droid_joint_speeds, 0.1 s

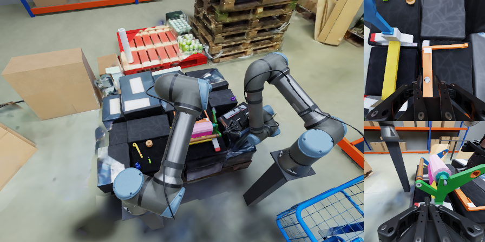R joints -68 -160 -136 57 143 -54, 334 -178 133, 0 87 -50, 100 1 0, 0. L joints -120 -149 -81 -49 100 -126, 537 -12 73, -3 26 -96, 100 8 -1, 41. Camera -264 245 1146, 59 -12 -79, -22 -98 -1

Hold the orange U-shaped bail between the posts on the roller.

[0.00, 0.00, 0.00, 0.00, 0.00, 0.00, 1.00, 0.01, -0.09, 0.00, 0.09, 0.00, 0.01, 0.40]
